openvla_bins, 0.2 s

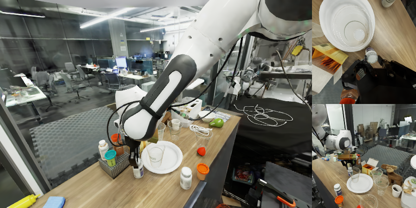R -86 257 571, 4 92 40, 1 40 -92, 39. Camera 541, -5 -92 -40

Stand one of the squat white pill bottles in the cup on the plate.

129 126 127 126 128 128 0
